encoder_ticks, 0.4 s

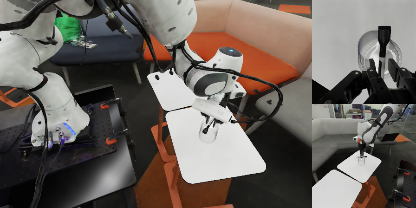R joints -38 45 20 -112 -29 152 -32, 570 -174 102, 0 1 -100, -53 85 0, 28. Camera 218 -540 695, 20 68 -70, 94 -34 -7
1610,2554,2273,771,1723,3778,1686,28

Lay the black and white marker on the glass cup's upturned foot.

1591,2495,2297,740,1748,3749,1669,70
